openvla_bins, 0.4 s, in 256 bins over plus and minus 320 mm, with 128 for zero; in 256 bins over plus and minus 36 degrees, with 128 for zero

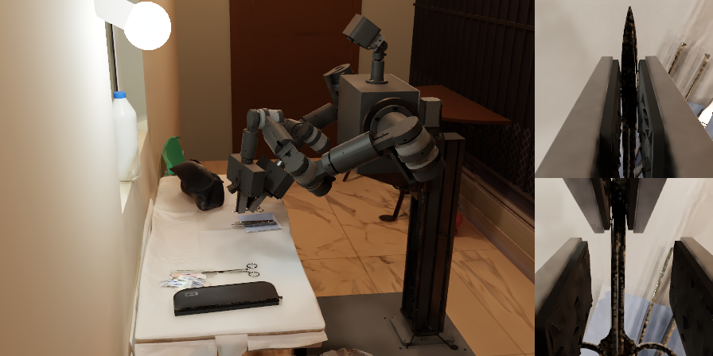R -56 90 1919, -59 81 1, -52 -39 76, 26. L -85 97 1898, -14 92 37, -52 -38 76, 5. Camera 833, 0 -94 -34

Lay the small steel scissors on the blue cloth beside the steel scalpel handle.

128 128 128 128 127 129 0 128 128 128 128 128 128 0
